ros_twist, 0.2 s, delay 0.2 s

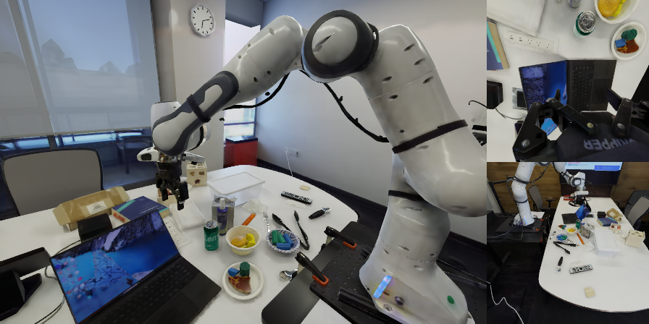R 592 319 276, 0 1 -100, -99 -17 0, 88. Camera -1 556 657, 68 -65 -34, -68 -73 4

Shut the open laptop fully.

twist: {linear: {x: 0.013, y: 0.023, z: -0.015}, angular: {x: 0.00, y: 0.00, z: 0.00}}
gripper: {position: 0.088}
